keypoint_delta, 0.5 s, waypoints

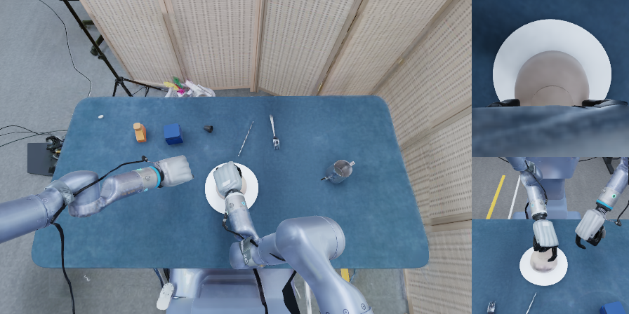R -21 770 215, 0 100 0, -50 0 87, 72, tips -19 87 123, -31 146 133, -29 79 78, -42 81 65, -57 77 56. L -210 713 205, -32 94 -15, 85 35 39, 70, tips 14 79 128, 30 139 145, 31 72 91, 42 74 73, 59 72 65. Camera 849, 0 93 38, 100 1 0

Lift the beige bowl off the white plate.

R500507499479501537520501463t503508491i500496500 L500500500497498498504501502t500500500i500500500
